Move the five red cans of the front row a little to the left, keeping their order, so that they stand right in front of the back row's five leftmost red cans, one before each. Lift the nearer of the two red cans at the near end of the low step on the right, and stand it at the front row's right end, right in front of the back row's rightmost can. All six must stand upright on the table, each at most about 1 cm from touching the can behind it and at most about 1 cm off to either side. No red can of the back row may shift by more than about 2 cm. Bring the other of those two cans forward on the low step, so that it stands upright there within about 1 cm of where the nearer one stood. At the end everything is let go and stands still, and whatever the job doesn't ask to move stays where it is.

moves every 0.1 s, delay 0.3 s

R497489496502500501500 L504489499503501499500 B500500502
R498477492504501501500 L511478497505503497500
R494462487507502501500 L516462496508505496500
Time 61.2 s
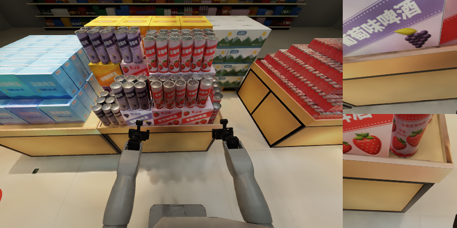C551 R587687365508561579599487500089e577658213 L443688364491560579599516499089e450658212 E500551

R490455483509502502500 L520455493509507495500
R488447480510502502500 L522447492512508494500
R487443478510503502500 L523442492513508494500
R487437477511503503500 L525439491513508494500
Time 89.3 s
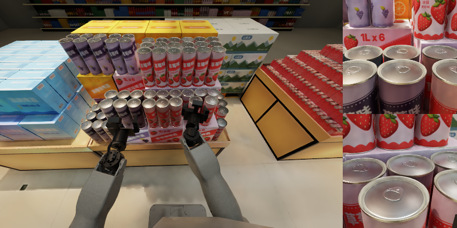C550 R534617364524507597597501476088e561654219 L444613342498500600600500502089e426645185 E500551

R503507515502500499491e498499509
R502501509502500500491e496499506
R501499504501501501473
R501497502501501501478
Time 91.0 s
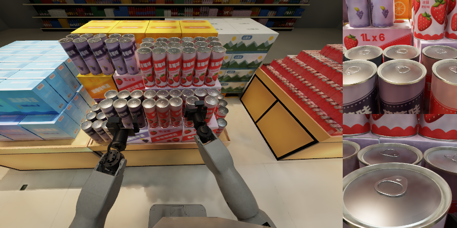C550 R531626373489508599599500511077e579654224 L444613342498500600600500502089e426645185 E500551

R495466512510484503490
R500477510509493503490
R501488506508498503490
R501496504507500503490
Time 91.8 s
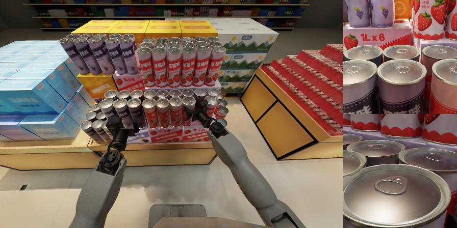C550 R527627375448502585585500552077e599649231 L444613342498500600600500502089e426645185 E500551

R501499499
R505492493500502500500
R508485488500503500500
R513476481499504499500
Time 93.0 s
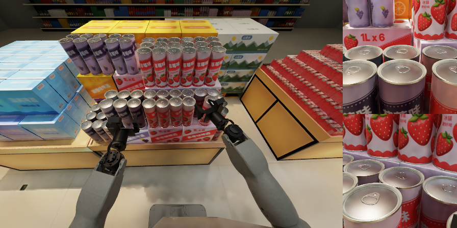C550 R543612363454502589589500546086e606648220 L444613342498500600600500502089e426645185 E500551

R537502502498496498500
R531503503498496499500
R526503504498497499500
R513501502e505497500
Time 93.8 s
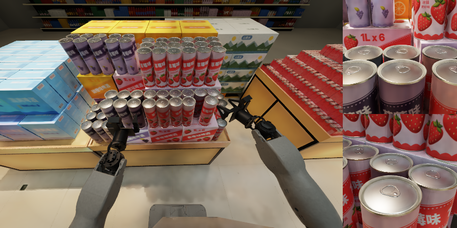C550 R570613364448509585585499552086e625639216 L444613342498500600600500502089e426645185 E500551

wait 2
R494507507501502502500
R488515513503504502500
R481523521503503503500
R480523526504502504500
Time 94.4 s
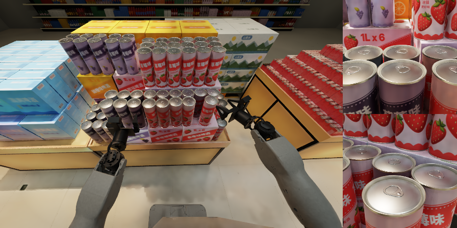C550 R569614364448509585585500552086e623640217 L444613342498500600600500502089e426645185 E500551

R487515528505503502500
R490509525504502501500
R494503517502501501494
R497498512501500501494
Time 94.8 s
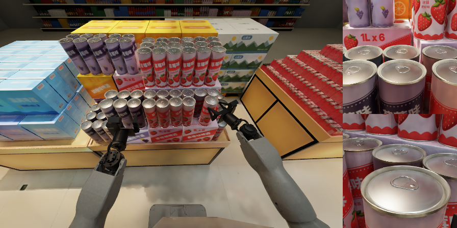C550 R562623369450505586587501550086e616644219 L444613342498500600600500502089e426645185 E500551

R499497506501500500474
R499496503501500500478
R500495502501500500481
R500494502501500500481
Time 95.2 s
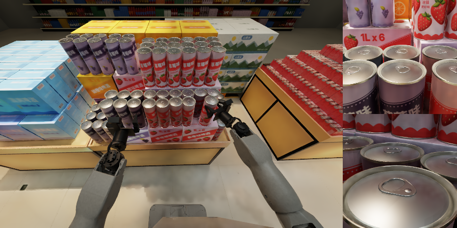C550 R559627377452502588588501548079e611646225 L444613342498500600600500502089e426645185 E500551

R500481502502500500481
R500469501503500501490
R489463498504497501490
R479456496506494502490
R470458495507491503490
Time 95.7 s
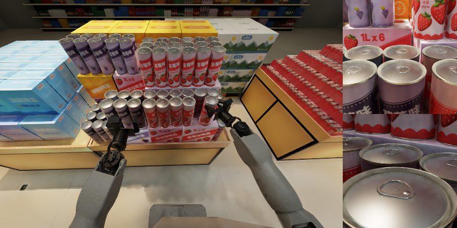C550 R559627377452503588588501548078e611646225 L444613342498500600600500502089e426645185 E500551

R467460496508490504490
R479464504508491503490
R492466512508493503490
R503476514509498503490e497498515
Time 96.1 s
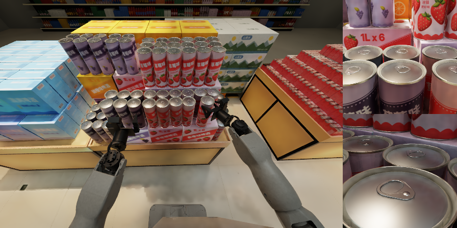C550 R551626374446507584584502554078e611645227 L444613342498500600600500502089e426645185 E500551

R504486509509500503490e494501505
R502496503507500503490
R500504502505500503490
R500503502503500502514
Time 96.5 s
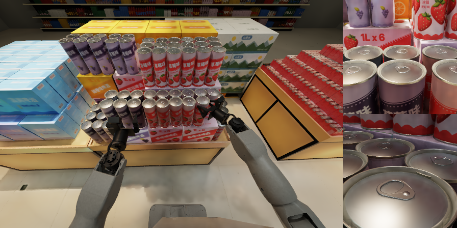C550 R547626376439506579579502561078e610645231 L444613342498500600600500502089e426645185 E500551

R499500502501500501506
R500498500501500500511
R502498499501501500506
R505497492
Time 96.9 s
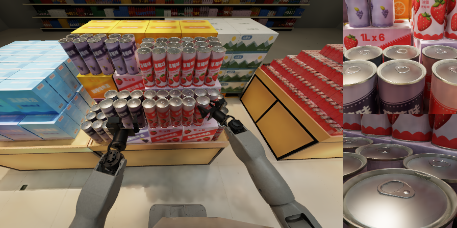C550 R547627376439499579579500562078e609646230 L444613342498500600600500502089e426645185 E500551

R506495485501502500500
R518499473500500500500
R530504465
R553514466497494497500
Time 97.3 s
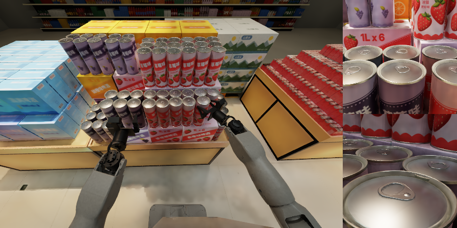C550 R547626375439497580580500561089e610645228 L444613342498500600600500502089e426645185 E500551

R540514479497494497500
R553518481497492496500
R566523483496488495500
R551524489496492495500
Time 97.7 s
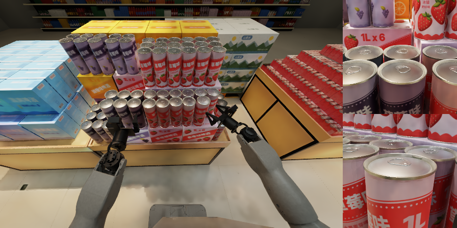C550 R560627363436499577577501564089e619642217 L444613342498500600600500502089e426645185 E500551

R564532494494492493500
R558537496493490493500
R559548504492492490500
R550547517493499489500e509491524
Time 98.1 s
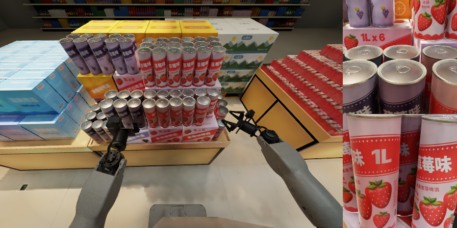C550 R582635358426506567567500574089e633633213 L444613342498500600600500502089e426645185 E500551

R533539522494501490500e499499526
R513535522495502492500
R505535520495502493500
R503524517496503496500
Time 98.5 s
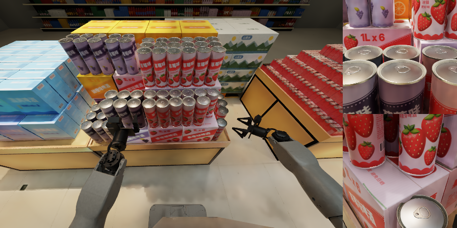C550 R603655359423523559561501579089e640627219 L444613342498500600600500502089e426645185 E500551

R502513515498503497500
R501504509
R501498505
R501497503
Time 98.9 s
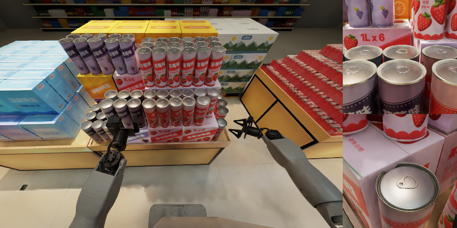C550 R604669364427534559563501578089e637629226 L444613342498500600600500502089e426645185 E500551

R500498501
R500497501
R501499501
hold
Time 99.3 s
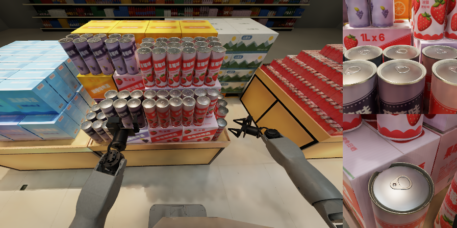C550 R604669366427534560564501577089e637629227 L444613342498500600600500502089e426645185 E500551

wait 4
R495508507502496502500
R489516513504492504500
R482523521505493507500
R475524523505494509500
R475520520504497507500
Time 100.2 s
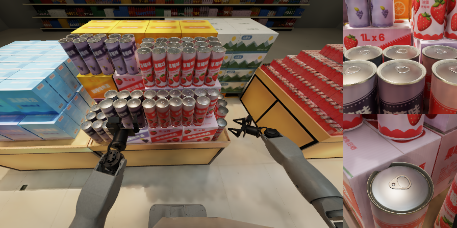C550 R604670367426533558562500578089e636629229 L444613342498500600600500502089e426645185 E500551

R478514517503499505500
R484505511503499503491
R494503507501500502491
R499500504501500501473
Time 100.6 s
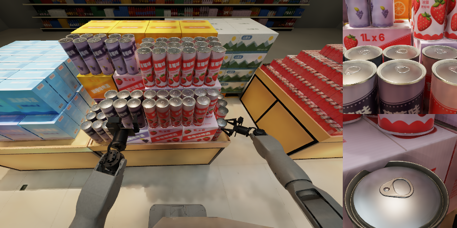C550 R595681374418522553555501584089e624634243 L444613342498500600600500502089e426645185 E500551

R499499501501500501478
R500498500500500500481
R500497500500500500481
R503487505502502503481
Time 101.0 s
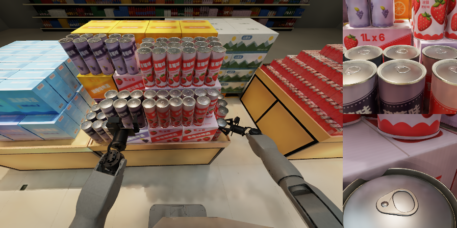C550 R592682376417520553554501584078e620635246 L444613342498500600600500502089e426645185 E500551

R505475510504503505490
R505457510504504505490
R504438510504505505490
R504417506506505503490
R505403505506506501490
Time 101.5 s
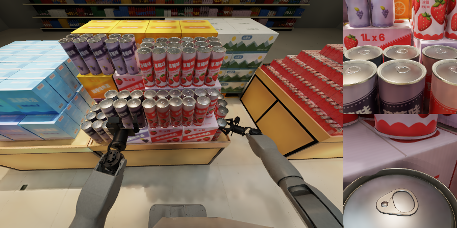C550 R592682377419520554556503583078e621635245 L444613342498500600600500502089e426645185 E500551

R505396502506506500490
R505398498505505500490e524487483
R502405496505505502490e517490487
R497410496506504503490
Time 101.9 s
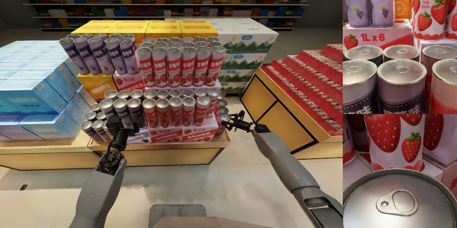C550 R594662377425524561564504577078e628634236 L444613342498500600600500502089e426645185 E500551

R492423496506502503490
R493431496506501503490
R497450500507501503490
R499465501507500503490
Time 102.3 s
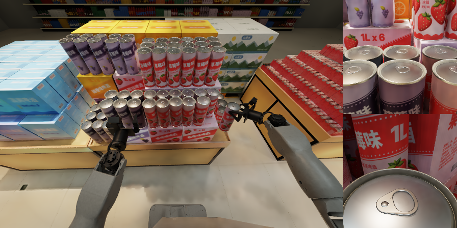C550 R596636375431527567571503571078e635630230 L444613342498500600600500502089e426645185 E500551

R500474502506499503490
R499475502506499503490
R498472502506499503490
R499471503506499503490
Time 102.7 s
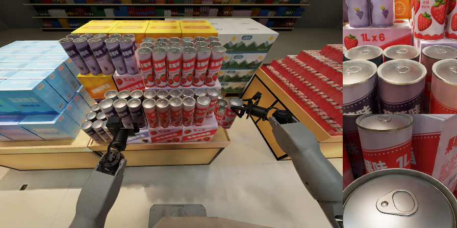C550 R595627374433526569572503569078e636629230 L444613342498500600600500502089e426645185 E500551

R499474503506499502490
R500482502504499501490
R501491501
R500498500
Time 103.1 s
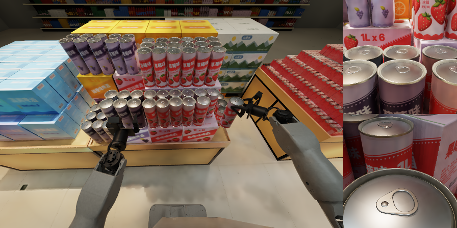C550 R594624375432524569572503570078e637629230 L444613342498500600600500502089e426645185 E500551

hold
hold
R488498499500501500490
R476496499
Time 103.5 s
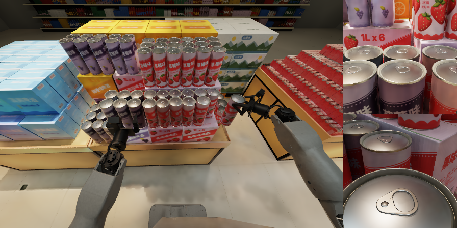C550 R595621375431522569571501570078e637629230 L444613342498500600600500502089e426645185 E500551

R463496496
R455499494
R454502497
R457502502
R467501506
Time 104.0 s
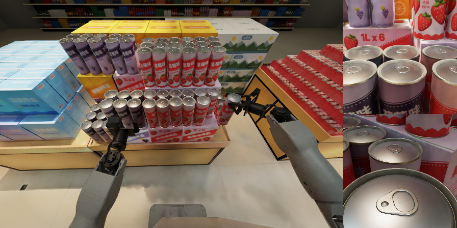C550 R586619375432522570572501569078e634630231 L444613342498500600600500502089e426645185 E500551

R475500508
R485503506
R493507505
R499514503
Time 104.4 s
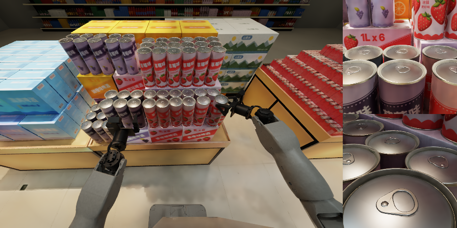C550 R571622374431522569571502570078e628635233 L444613342498500600600500502089e426645185 E500551

R500519502
R499518501e492506495
R498517499e492506495
R497511499500501500514
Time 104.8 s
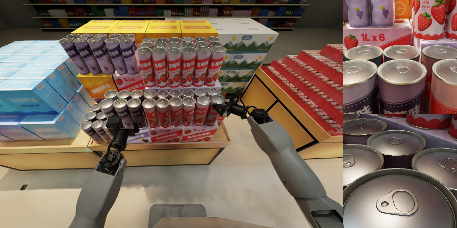C550 R567624376431521569571501570078e626636234 L444613342498500600600500502089e426645185 E500551

R497509498499501500506
R498510497499500499511
R500527495494500497506
R506532487493501497500
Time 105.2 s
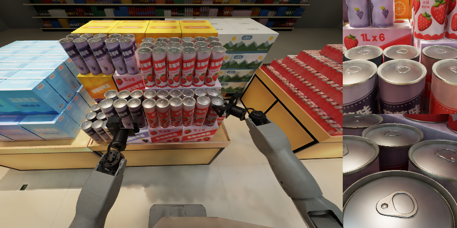C550 R568627377432520570572500569078e624637234 L444613342498500600600500502089e426645185 E500551

R511531480493501497500
R521535470492501496500
R529536465492500496500
R536546469492498496500
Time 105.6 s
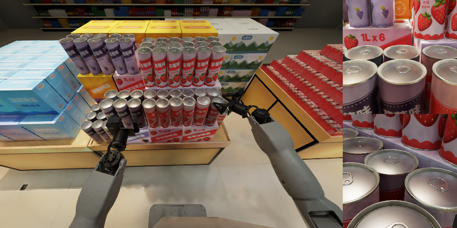C550 R569619376431513572572498569089e625637233 L444613342498500600600500502089e426645185 E500551

R537554476492496496500
R540563489491495495500
R540567498491494495500
R542571512490495495500
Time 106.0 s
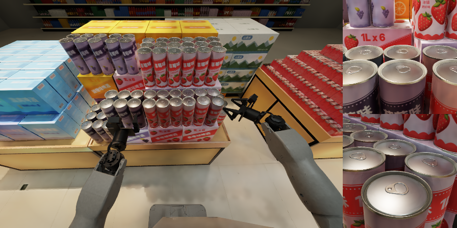C550 R579618367430512570571497571089e631635223 L444613342498500600600500502089e426645185 E500551

R540568521491496495500
R535562528491498494500
R524549520492500494500
R520547520492500495500
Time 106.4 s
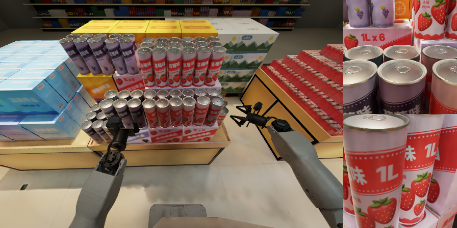C550 R594634366423516562563498578089e636630224 L444613342498500600600500502089e426645185 E500551

R513545513492499496500
R517553520490501495500
R511546515491500495500
R512549519491501495500
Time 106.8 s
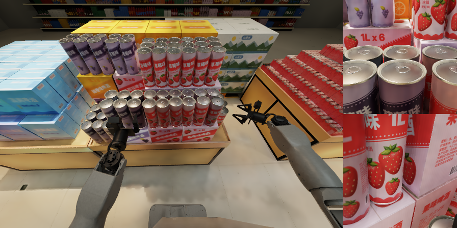C550 R604643377422519559560496580089e636628237 L444613342498500600600500502089e426645185 E500551

R511544515492501496500
R512545519491502495500
R507542510491501496500
R507543513491501496500
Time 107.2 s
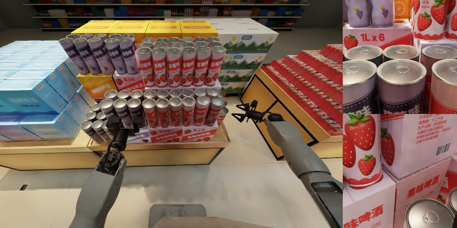C550 R611653388423524559560497580089e632626250 L444613342498500600600500502089e426645185 E500551

R503540507491500496500
R505541507490501496500
R503537506492501496500
R502535500492501496500
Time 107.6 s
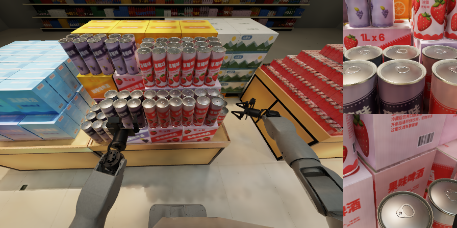C550 R615659396424527559561497579089e627623261 L444613342498500600600500502089e426645185 E500551

R499531492492500497500
R498531488492500498500
R499533487492500498500
R499533487492500497500
